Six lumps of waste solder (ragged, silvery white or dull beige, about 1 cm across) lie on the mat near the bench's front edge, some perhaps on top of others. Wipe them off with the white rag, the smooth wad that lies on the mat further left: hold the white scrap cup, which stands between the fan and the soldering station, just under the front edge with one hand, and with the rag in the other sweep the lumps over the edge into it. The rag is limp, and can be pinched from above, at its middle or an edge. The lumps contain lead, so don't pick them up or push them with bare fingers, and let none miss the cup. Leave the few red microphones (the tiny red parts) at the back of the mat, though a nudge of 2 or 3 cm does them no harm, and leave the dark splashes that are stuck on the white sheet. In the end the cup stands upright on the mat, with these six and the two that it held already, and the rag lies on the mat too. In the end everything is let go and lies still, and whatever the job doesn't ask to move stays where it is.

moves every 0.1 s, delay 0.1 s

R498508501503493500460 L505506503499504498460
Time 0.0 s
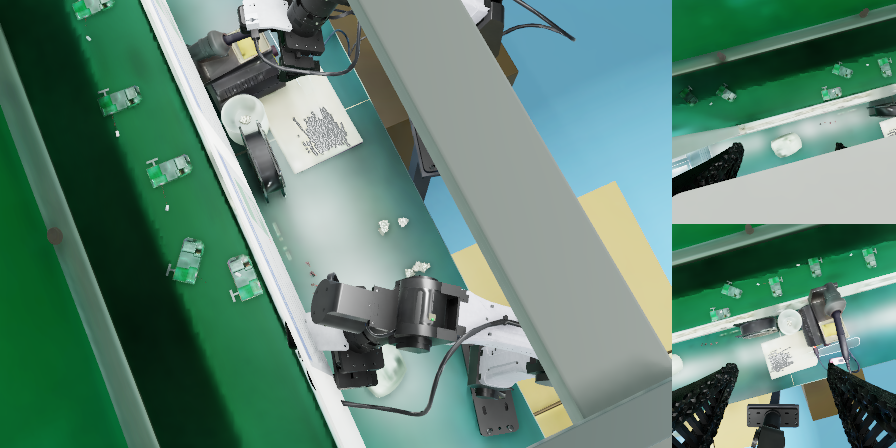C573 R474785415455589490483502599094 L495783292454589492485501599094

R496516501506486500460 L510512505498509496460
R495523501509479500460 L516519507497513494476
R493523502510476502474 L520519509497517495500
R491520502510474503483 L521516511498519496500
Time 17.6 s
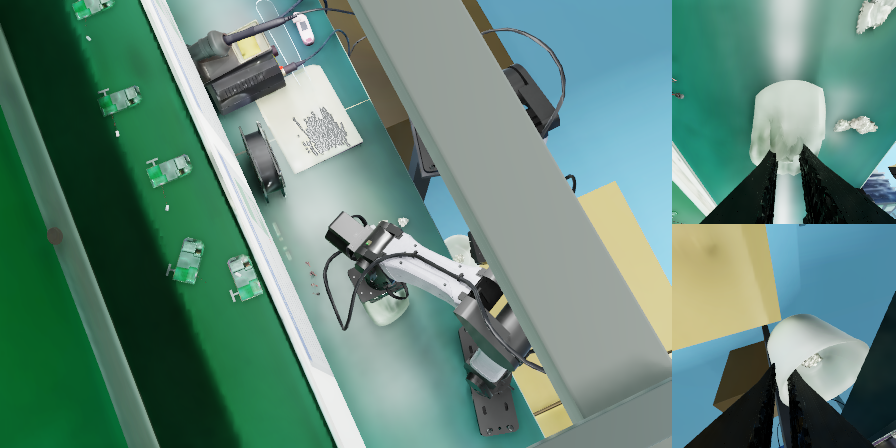C573 R565875355473596502406474477013 L516851329504600498591497541023

R498500500 L493505504501501503500
L493505504501501503500
L493505504501501503500
L493505504501501503500
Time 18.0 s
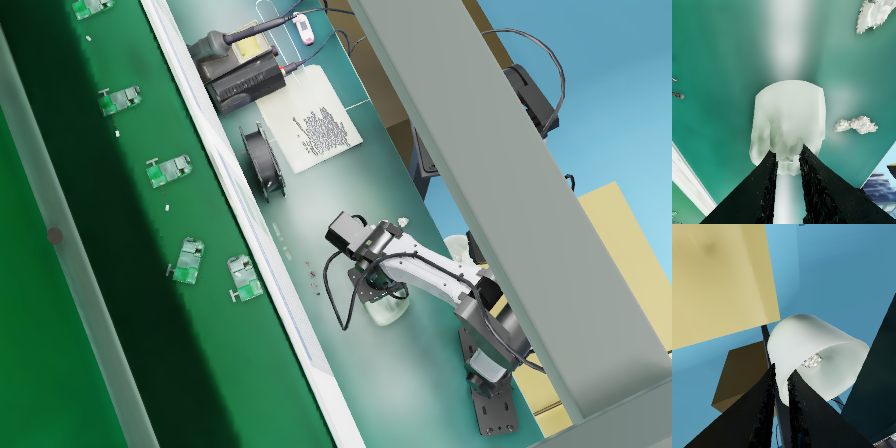C573 R564875355472596502406474476013 L516851329504600498591497541023

L493505504501501503500
L493505504501501503500
L493505504501501503500
L495502503501501503529
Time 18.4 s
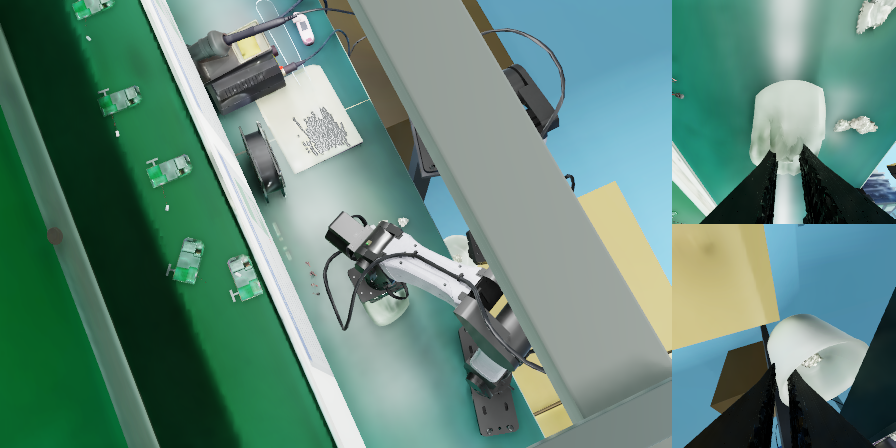C573 R564875355472596502407473476013 L516851329504600498591497541023

L497499502501501503529
L497497502500500503517
L498495500
L498500500
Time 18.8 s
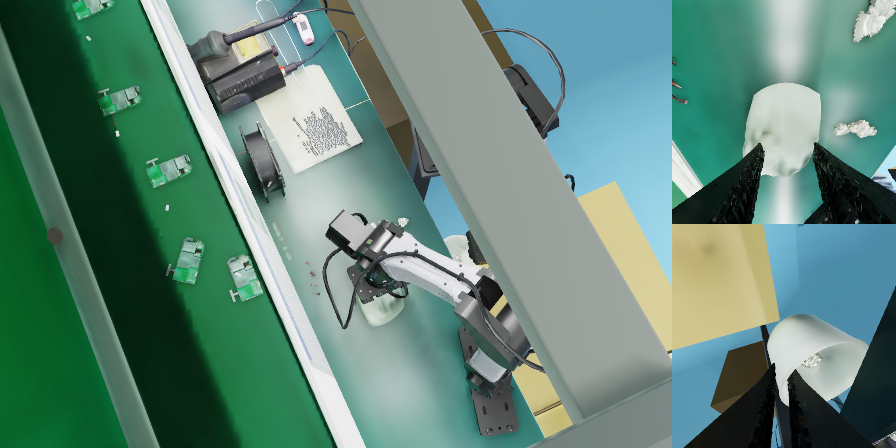C573 R564875355472596502407473476013 L516852330503600499591498540052

L497503500
L496506500
L496509500
L496511499
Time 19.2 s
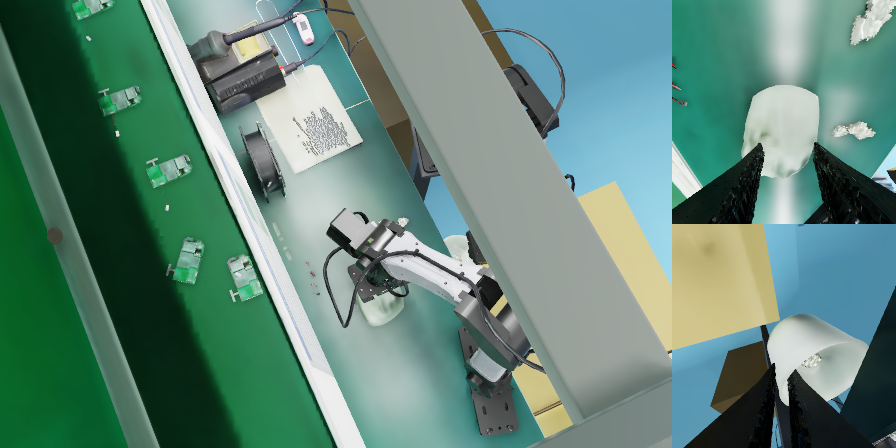C573 R564875355472596502407473476013 L516852331502600500591498540052

L497514498
L498513498
L499512497
L500510495
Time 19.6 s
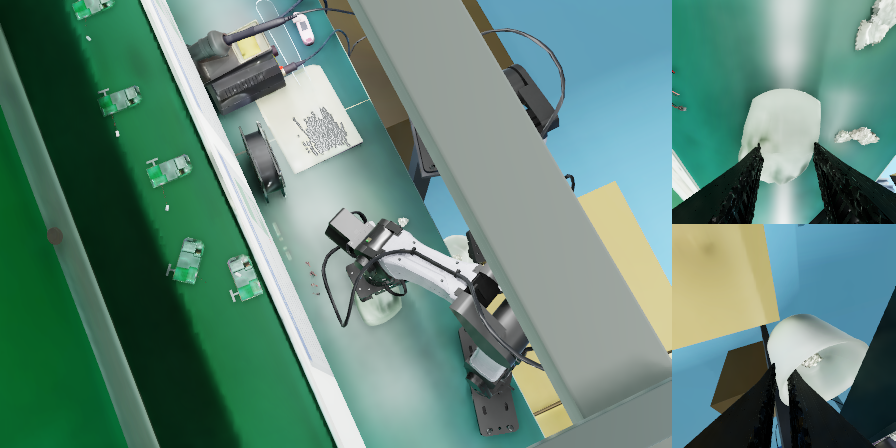C573 R564875355472596502407473476013 L515853332502600500591498541052

L500510495
L500510495
L500510495
L500509495
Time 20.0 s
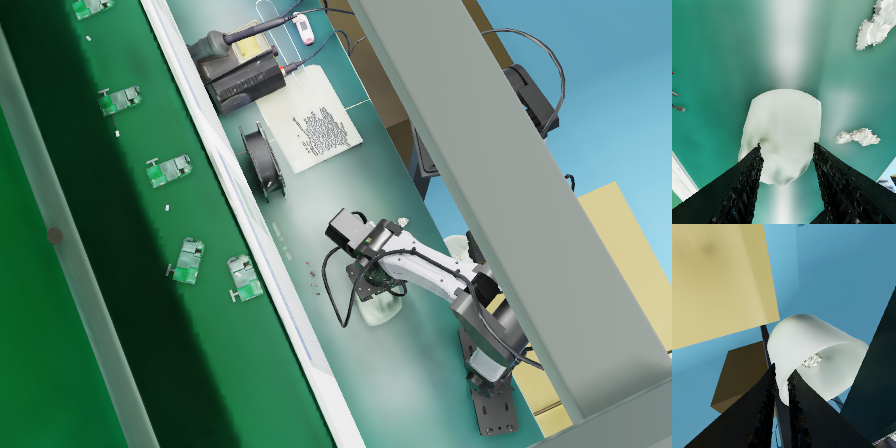C573 R564875355472596502407473476013 L515853332502600500591498541052

L500509495
L500508496
L500508495
L500508495
L500508495
L500508495499500501495
L500508495499500501495
L501508496499500500494
L502508496499500500494
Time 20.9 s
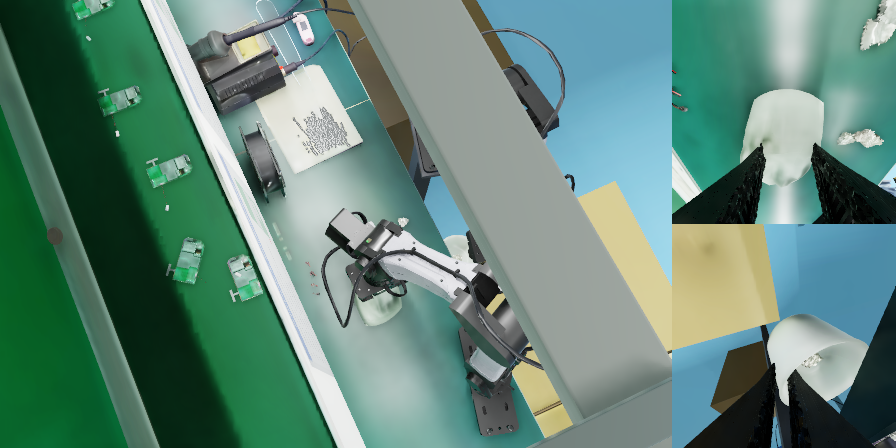C573 R564875355472596502407473476013 L514854331501600499591500541047

L503508497499500499494
L503508497499500499494
L504507497500500498494
L505507497500500498494
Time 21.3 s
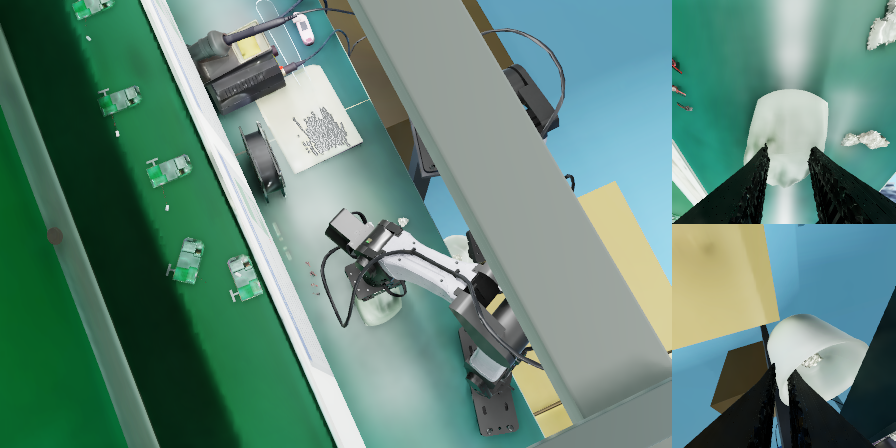C573 R564875355472596502407473476013 L513854331499600498591502541037

L506507498500500497494
L507507498500501497494
L507507499500501497494
L508507498500501497495
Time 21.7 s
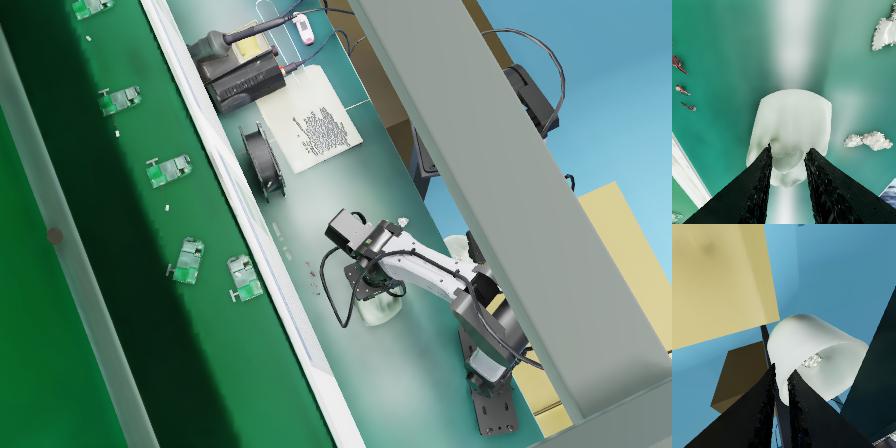C573 R564875355472596502407473476013 L513854331498600498591502541033

L508507498500501497495
L508507498500501497507
L508507498500501497500
L508507498500501497500
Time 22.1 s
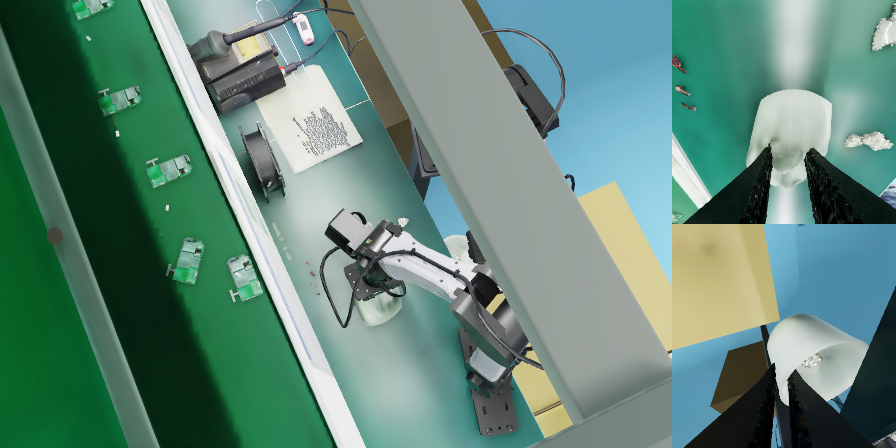C573 R564875355472596502407473476013 L513854331498600498591503541033

L508507498500501497500
L508507498500501497500
L508507498500501497500
L508507498500501497500
L508507498500501497500
R500500501 L508498498500501497500
R499500502 L508489498500501497500
R499500502 L507489499500501497500
L506489500
L506490500
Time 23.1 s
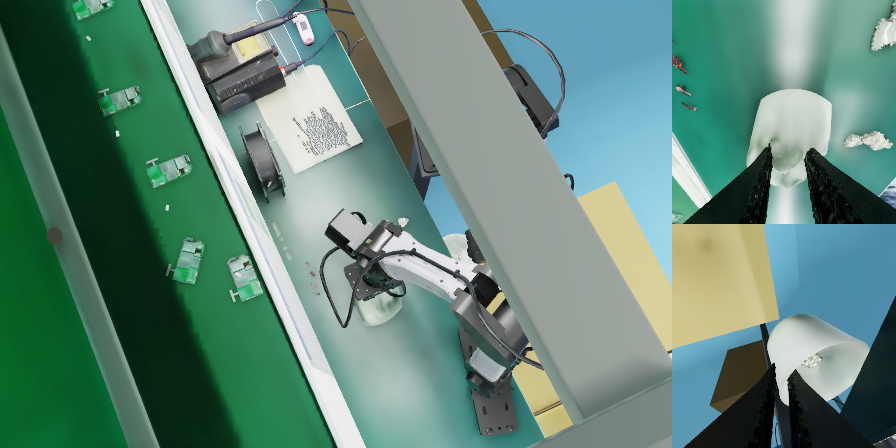C573 R564875356472596502407473476013 L513854331498600498591503541033

L506491500
L512494504
L518496507
L519497507
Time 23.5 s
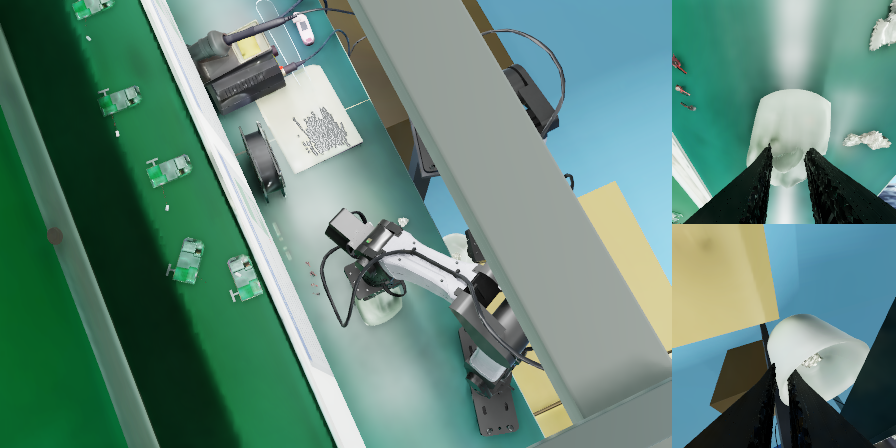C573 R564875356472596503407473476013 L514853331498600498591502540033

L519497505
L517497501
L518498500500498498500
L518498499500498498500
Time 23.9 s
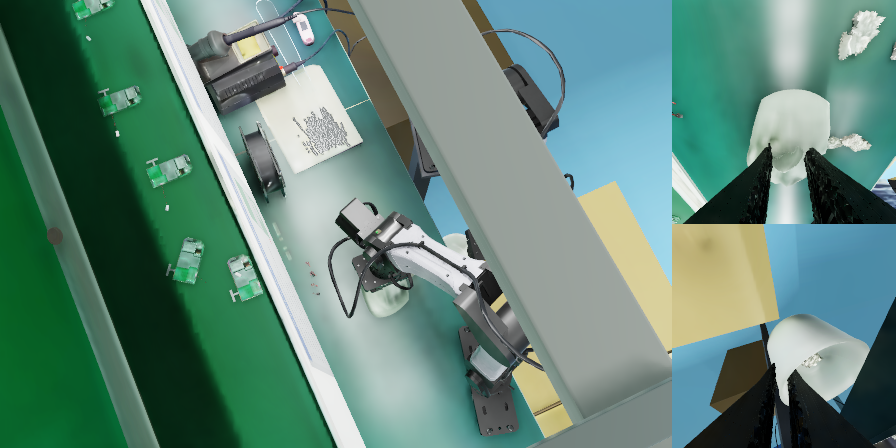C573 R564875356472596503407473476013 L517853335498600499592502539033

L517498498
L516499498
L515499498
L513499497
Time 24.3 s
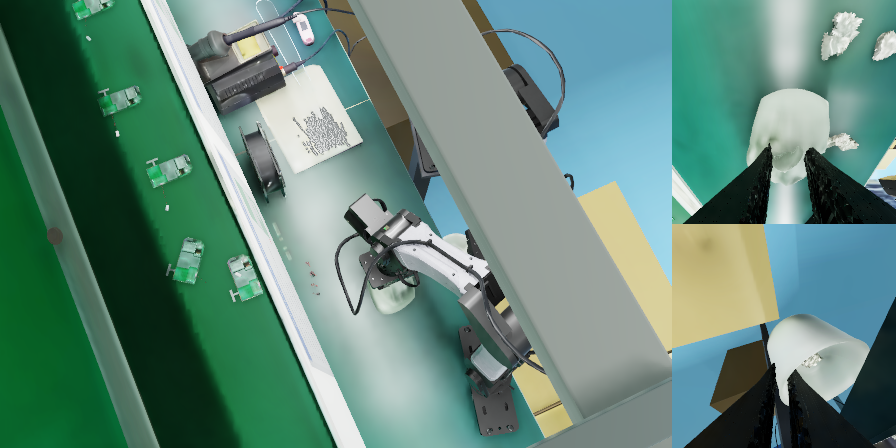C573 R564875356472596503407473476013 L521853336499600499592501539033

L510499496
L508499495
L507499494
L508499494
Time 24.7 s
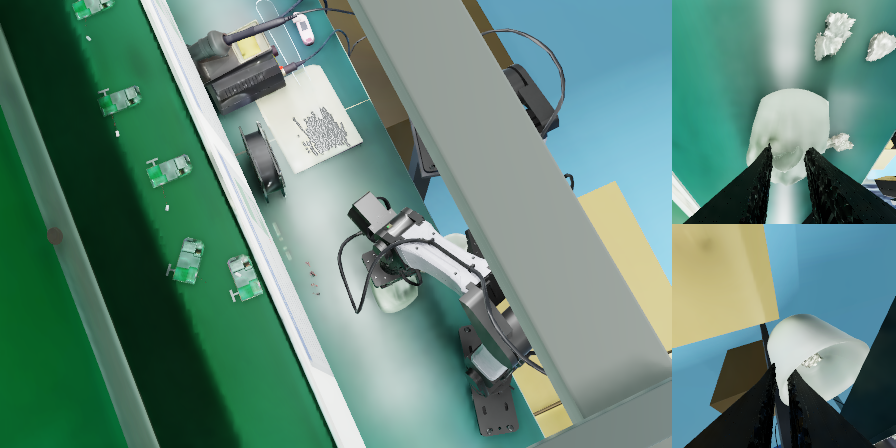C573 R564875356472596502407473476013 L521853337499600499592501540033

L508499494
L507499495
L505500496
L503500496
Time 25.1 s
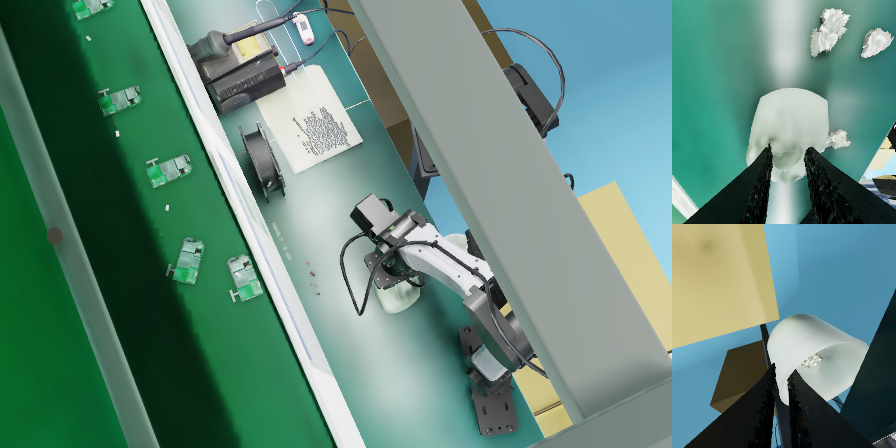C573 R564875356472596502407473476013 L522853336499600500591501540033

L502500496
L502500496
L502500496
L501500497
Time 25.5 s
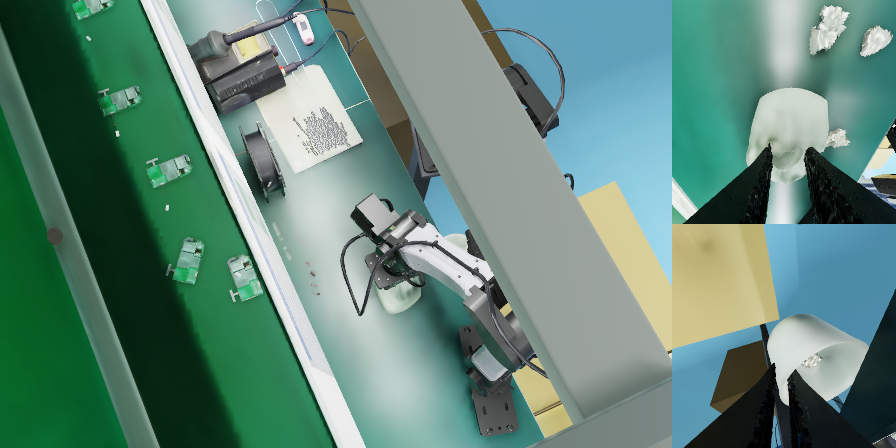C573 R564875356472596502407473476013 L523853336500600500591500541033

L501500497
hold
hold
hold
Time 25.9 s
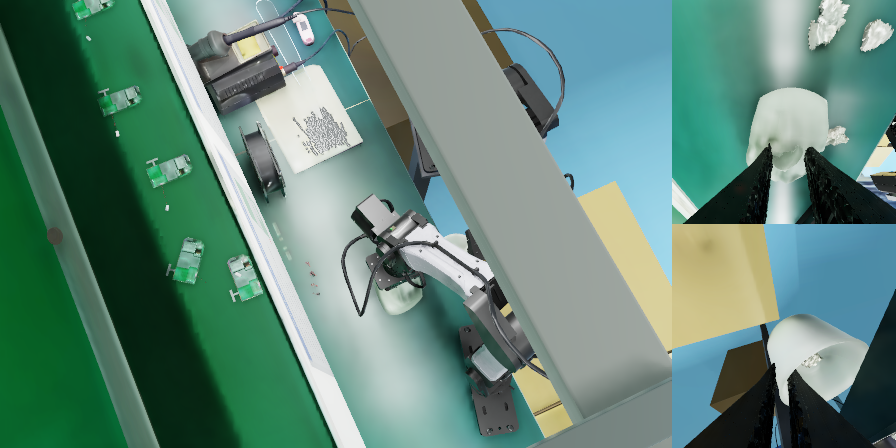C573 R564875356472596502407473476013 L523853335500600499591500541033

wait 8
R501500499 L507500503
R501500498 L517500507
L527500512
R501500498 L532500516
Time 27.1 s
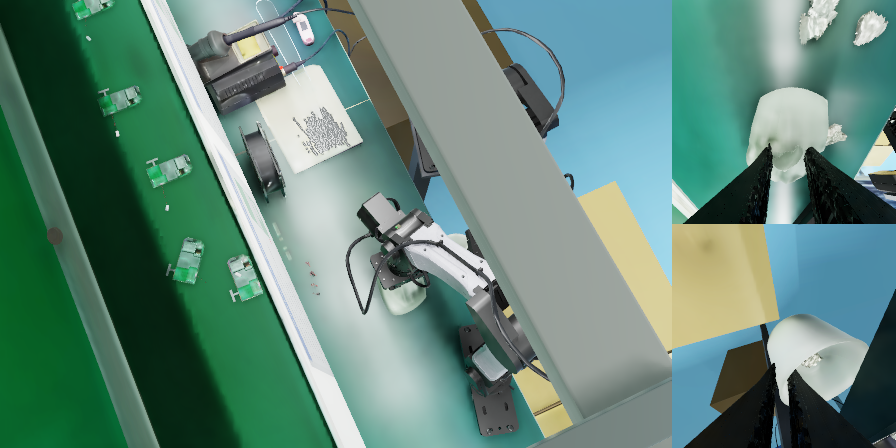C573 R564875356472596502407473476013 L526853336500600498592501539033

R501500498 L530500516
R501500498 L526500516502496499500
L522500515502495499500
R501500498 L520499515502496499500
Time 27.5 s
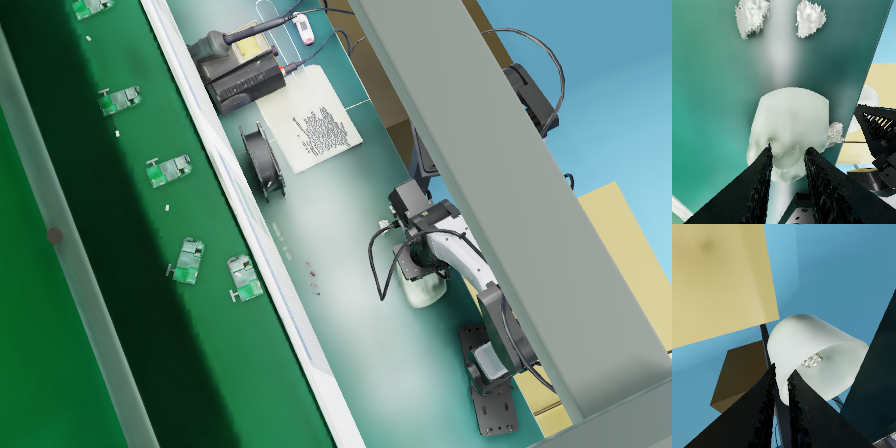C573 R564875356472596502407473476013 L536853339499600497593502537033

R501500498 L520499515503496499500
L520499515503497499500
L520500515503497499500
R501500498 L520500515503497499500
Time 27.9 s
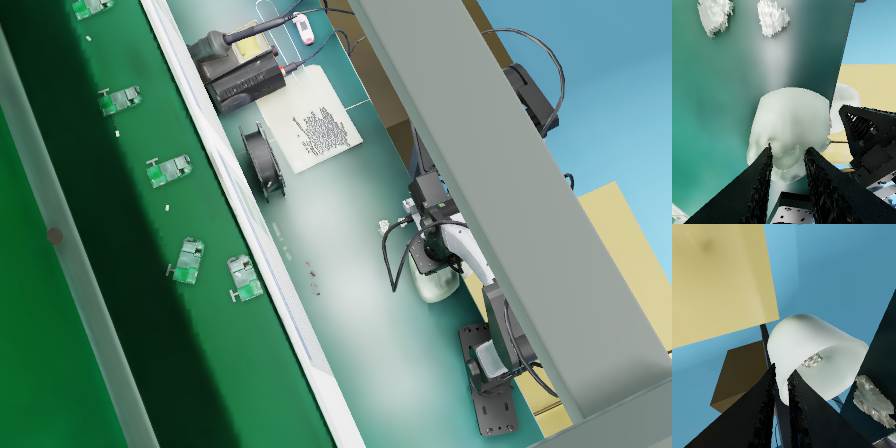C573 R564875356472596502407473476013 L543853342499600496593503538033

L520500516503497498500
L519499516503497498500
L514499514503497498500
L508499513503497498500
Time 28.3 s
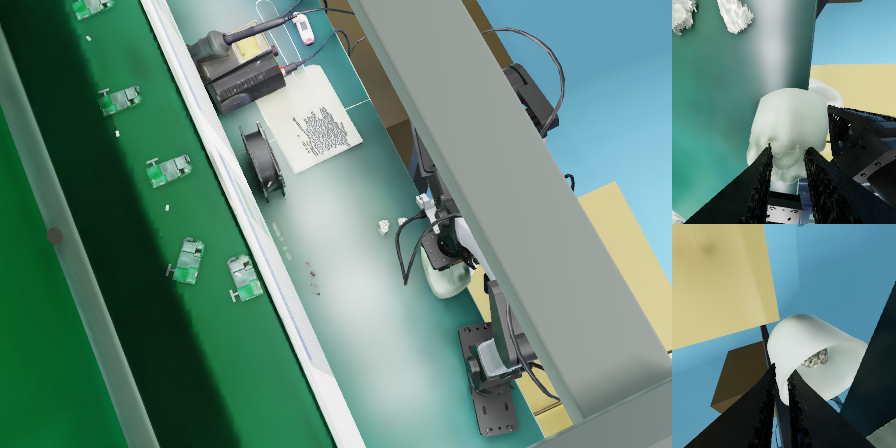C573 R564875355472596502407473476013 L548853344498600496592503538033

L504499512503497498500
L503499511503498498500
L489498505503499498500
L476497499503499498500
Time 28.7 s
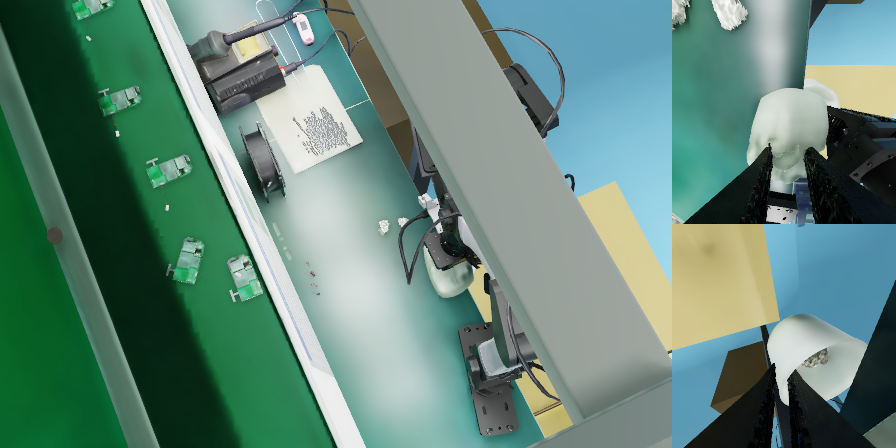C573 R564875355472596502407473476013 L549853344499600496592503540033

L464497493503500499500
L456497489503501501500
L456497487502504502500
L455497487502506502500
